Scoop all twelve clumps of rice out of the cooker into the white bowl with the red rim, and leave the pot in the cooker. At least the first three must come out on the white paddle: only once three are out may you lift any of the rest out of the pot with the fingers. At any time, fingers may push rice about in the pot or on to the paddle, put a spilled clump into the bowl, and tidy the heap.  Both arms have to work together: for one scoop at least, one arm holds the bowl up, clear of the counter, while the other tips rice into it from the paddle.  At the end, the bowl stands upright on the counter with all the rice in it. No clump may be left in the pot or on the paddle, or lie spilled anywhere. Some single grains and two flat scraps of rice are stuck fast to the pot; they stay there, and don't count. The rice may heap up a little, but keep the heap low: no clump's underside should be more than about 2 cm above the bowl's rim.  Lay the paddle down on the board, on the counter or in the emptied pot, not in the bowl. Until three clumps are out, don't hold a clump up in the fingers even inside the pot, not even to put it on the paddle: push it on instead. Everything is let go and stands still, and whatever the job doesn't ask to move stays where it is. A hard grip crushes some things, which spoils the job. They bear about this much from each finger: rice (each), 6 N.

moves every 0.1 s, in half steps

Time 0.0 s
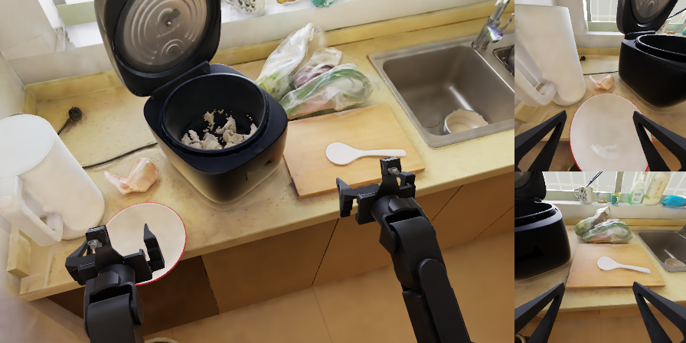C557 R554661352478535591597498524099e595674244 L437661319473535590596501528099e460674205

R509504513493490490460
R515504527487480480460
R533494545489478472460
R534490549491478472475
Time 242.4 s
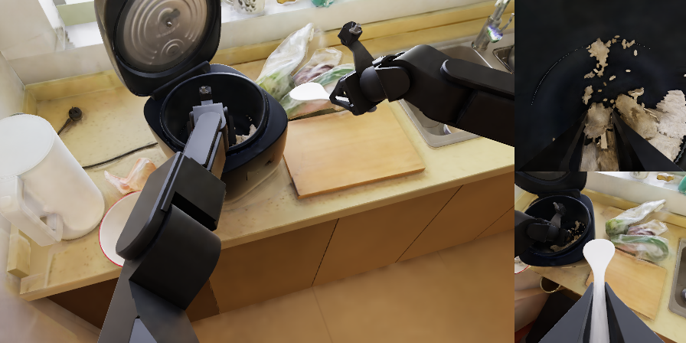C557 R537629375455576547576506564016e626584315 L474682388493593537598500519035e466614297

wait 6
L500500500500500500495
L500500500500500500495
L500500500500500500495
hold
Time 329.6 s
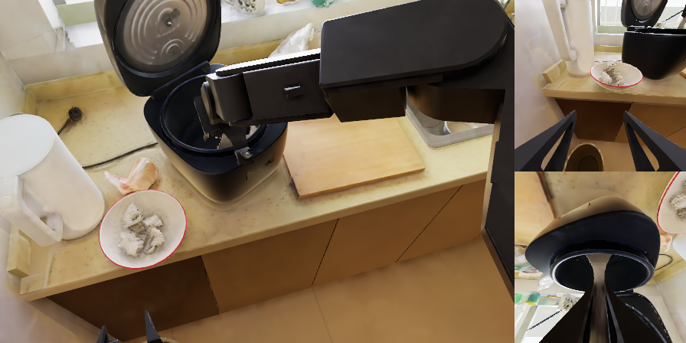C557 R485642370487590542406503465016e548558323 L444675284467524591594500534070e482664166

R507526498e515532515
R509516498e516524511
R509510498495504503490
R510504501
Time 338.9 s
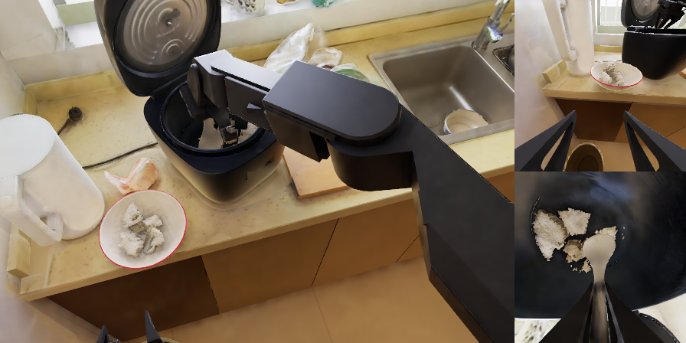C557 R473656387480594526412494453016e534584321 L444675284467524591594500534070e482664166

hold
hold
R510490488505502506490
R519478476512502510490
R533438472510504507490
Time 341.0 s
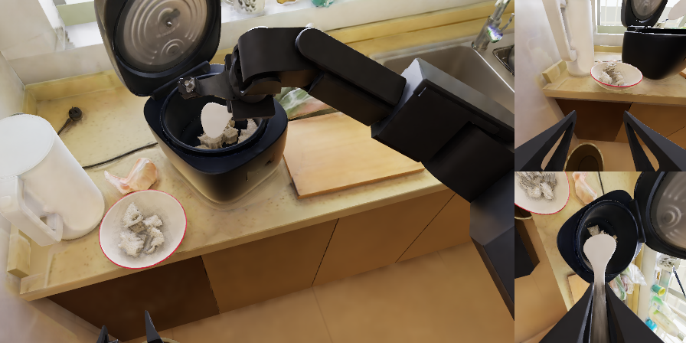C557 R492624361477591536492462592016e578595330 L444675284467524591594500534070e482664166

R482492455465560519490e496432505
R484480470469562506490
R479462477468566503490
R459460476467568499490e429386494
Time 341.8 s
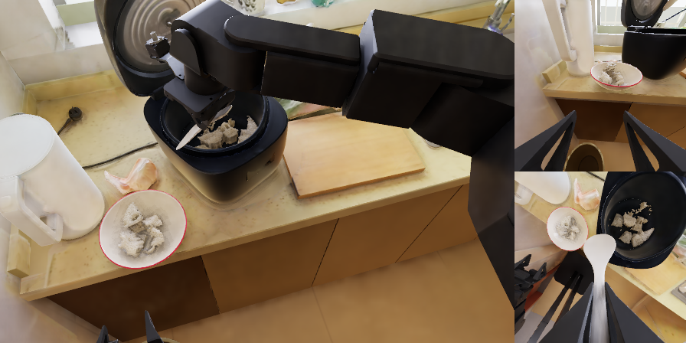C557 R480617348488599506561503579016e562571329 L444675284467524591594500534070e482664166

R512498516e506488500
R512498516e506488500
R514498517
R510490515
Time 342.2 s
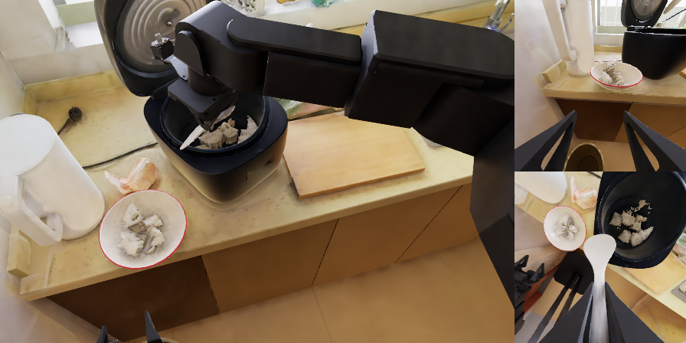C557 R481619349489599506562503579016e563571329 L444675284467524591594500534070e482664166

R504490507
R499492502
hold
hold
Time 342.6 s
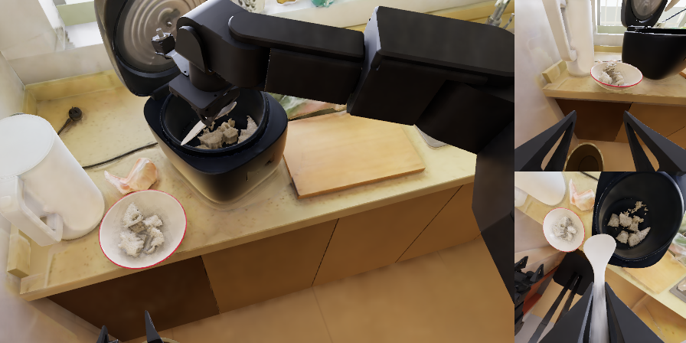C557 R482618350489599507562502578016e563570329 L444675284467524591594500534070e482664166

hold
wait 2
R500512523492518500490
R502524544483536501490
R496540551477546502490
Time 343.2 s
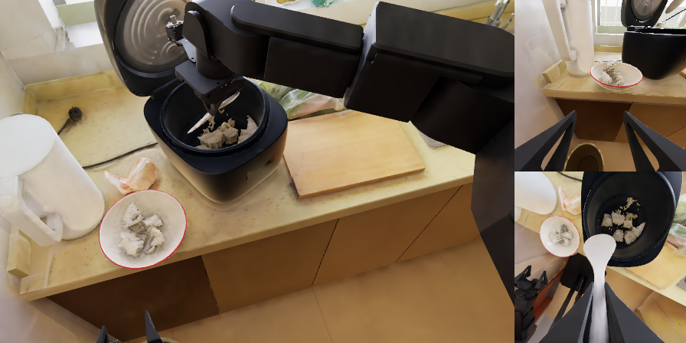C557 R483618356489599505572504570016e562570329 L444675284467524591594500534070e482664166

R485554537475544501490e448510493
R474576517472544502490e438520490
R481580522480546496490
R473586507475544499490
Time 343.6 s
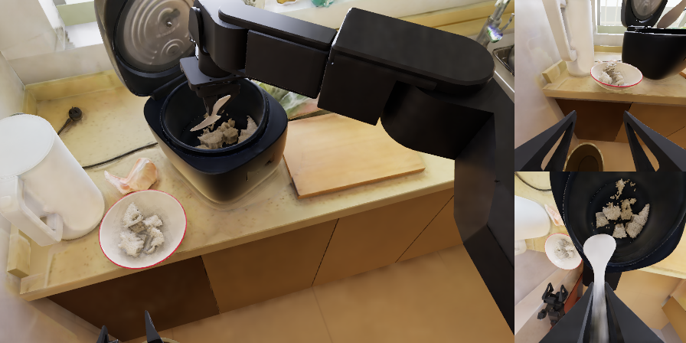C557 R481627363487599495590514541016e554572327 L444675284467524591594500534070e482664166

R469606493473544500490
R478596491476524505490
R490578497478504510490e480540496
R504560509480502511490e487526496
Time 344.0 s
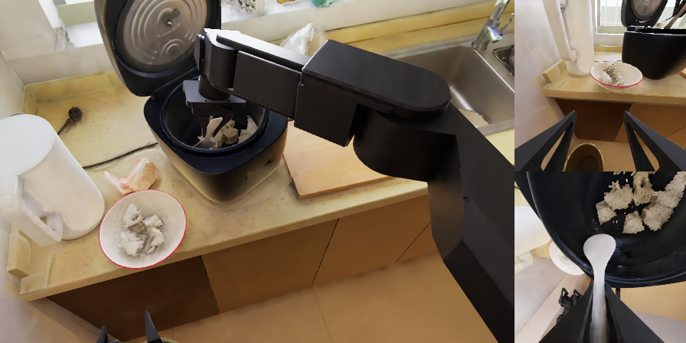C557 R478643364480596480594525522016e546582326 L444675284467524591594500534070e482664166

R515552519484502504490
R505540504487502502490
R493532488491502502490
R485518481496496501490
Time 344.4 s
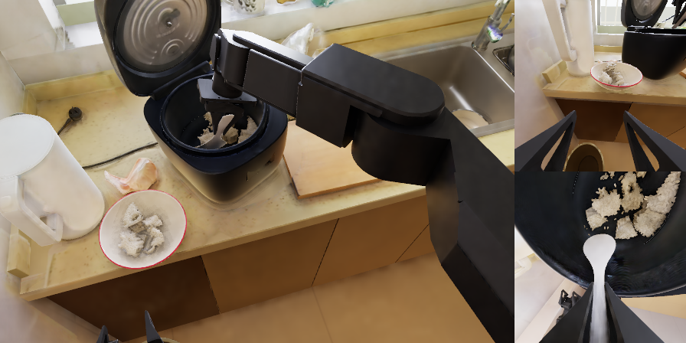C557 R481647368478595477595526519016e545584326 L444675284467524591594500534070e482664166

R483514479496496501490
R485514479
R483514479496496501490
R487514482
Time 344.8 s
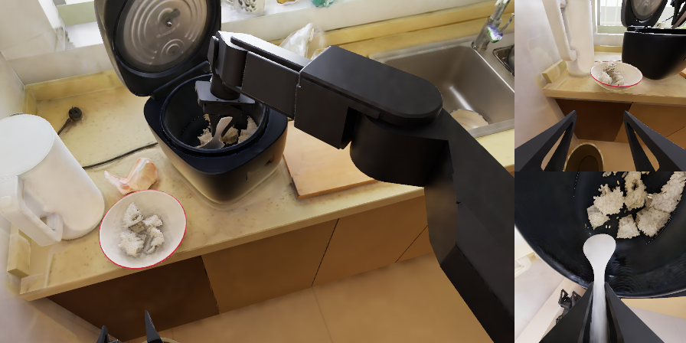C557 R480648367478595476594527519016e545584326 L444675284467524591594500534070e482664166

R491510487
R497504495
hold
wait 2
R499506502
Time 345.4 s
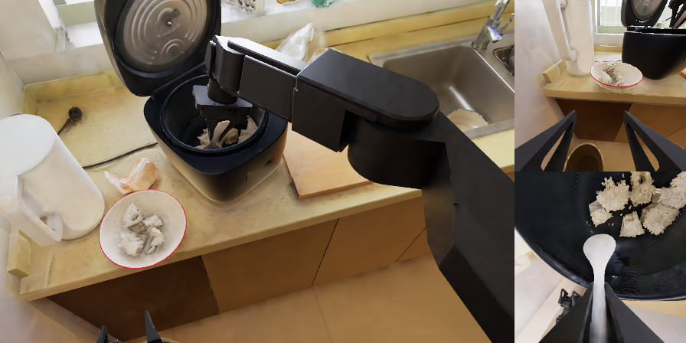C557 R479649366478594475594527520016e544585326 L444675284467524591594500534070e482664166

R499512502498500499490
R499514502
R501516504
R504516507499502498490
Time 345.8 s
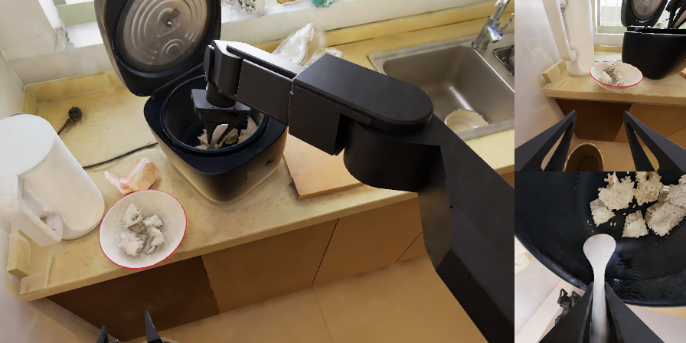C557 R479651365478594474594528521016e543586325 L444675284467524591594500534070e482664166

R504514507e479498492
R504516509e476498491
R507514512502500494490
R503506511
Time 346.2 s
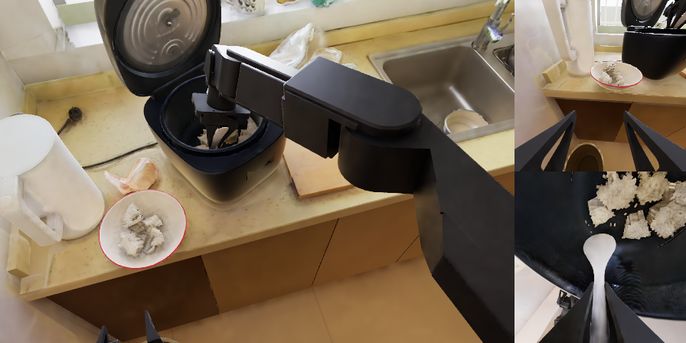C557 R478654365478593472594528521016e540587324 L444675284467524591594500534070e482664166

R502510513504502499490
R506516514506502500490
R507516512510500501490
R509514513512500503490
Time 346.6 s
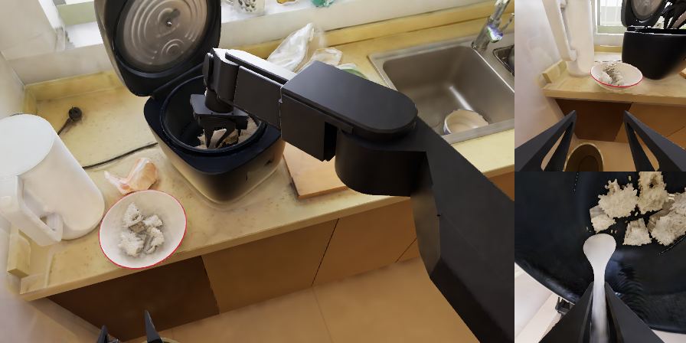C557 R477656367477594477593528522016e539588324 L444675284467524591594500534070e482664166

R510510509512498501490
R515510515514498502490
R509510513513496499490
R509508513511496497490
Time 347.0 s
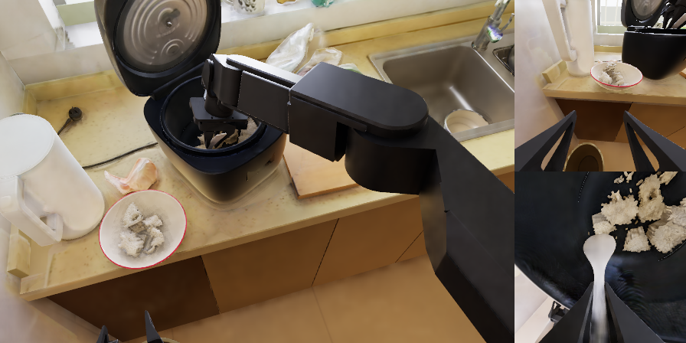C557 R476657368475596484592528527016e542588325 L444675284467524591594500534070e482664166

R509506513509498496490
R510504509
R512504510
R512504510
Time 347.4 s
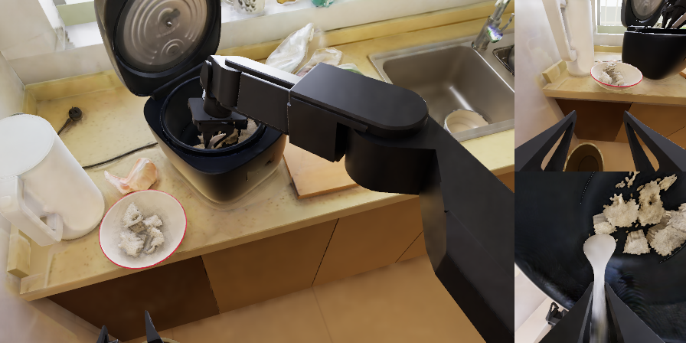C557 R476657368475596486592528528016e542588325 L444675284467524591594500534070e482664166

R512504510
R512504510
R510502507
R508502507
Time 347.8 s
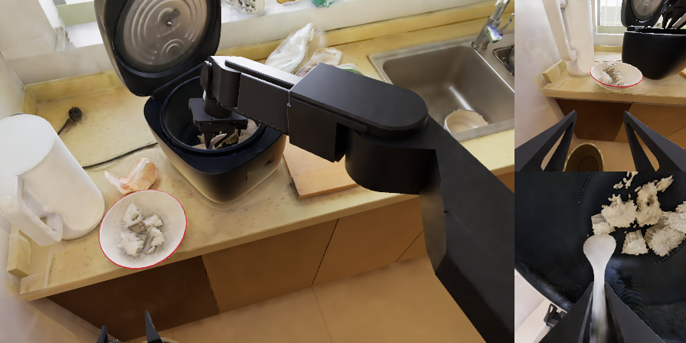C557 R476658368477596487592526529016e542588325 L444675284467524591594500534070e482664166

R508502507
R508500507
R505500504
hold
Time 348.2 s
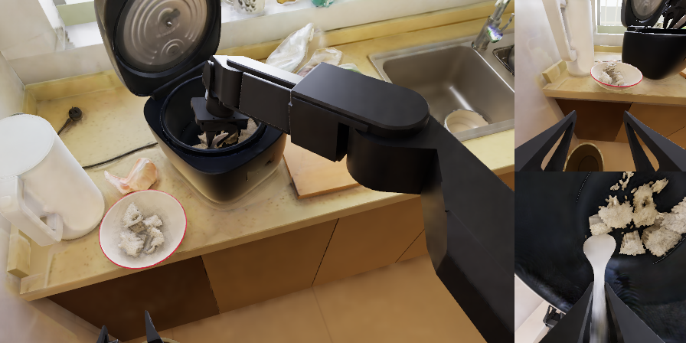C557 R477658369477596487592526528016e543588325 L444675284467524591594500534070e482664166

hold
hold
R497504503504496499490
R493512508509494498490
R491518508509494496490
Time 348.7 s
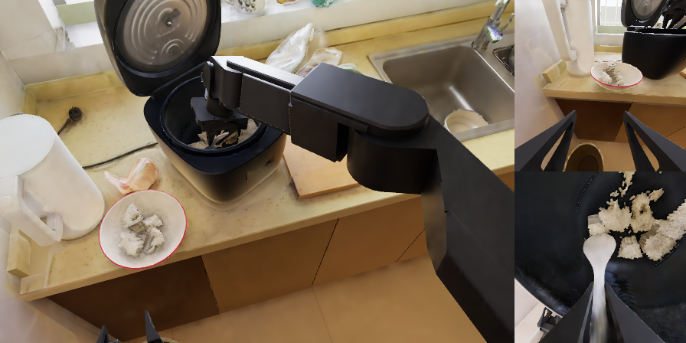C557 R478659371478597491592524532016e542588325 L444675284467524591594500534070e482664166

R490518505506494495490
R482514497503494497490
R482512499506492502490
R485518500512490503490
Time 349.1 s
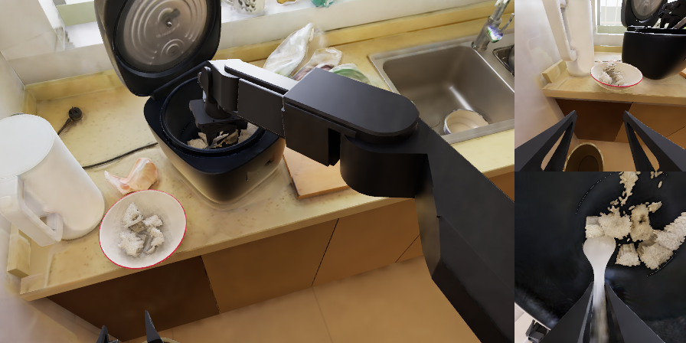C557 R477661373479598496590521537016e540590324 L444675284467524591594500534070e482664166

R495518503511490505490
R500514500507488504490
R506510502503494503490
R503514505503494503490
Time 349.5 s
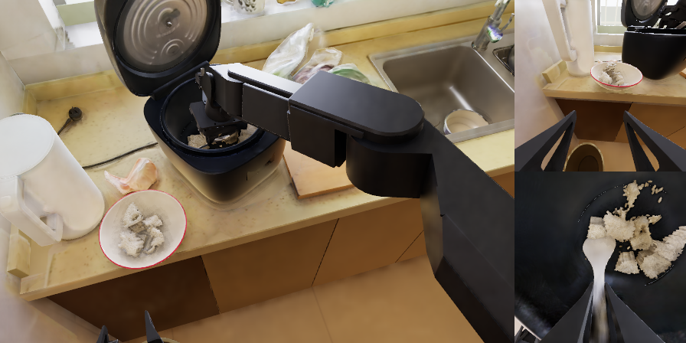C557 R476663374476597500588522543016e542591325 L444675284467524591594500534070e482664166

R502518507505492506490
R505520506505496504490
R508518507503494503490
R508516509503492503490
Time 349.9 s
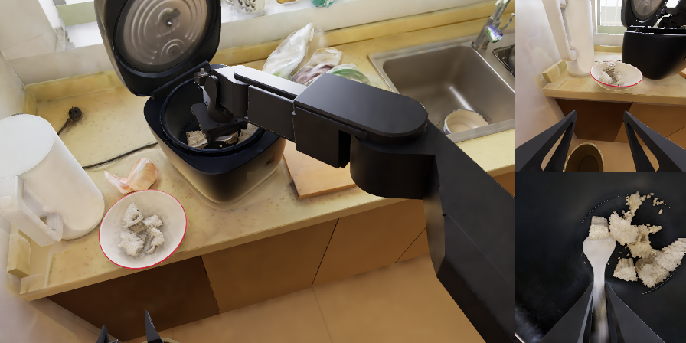C557 R476664376472596503584522550016e544592325 L444675284467524591594500534070e482664166

R508514509501494502490
R507516506505494504490
R510518507508496507490
R515518506510494509490
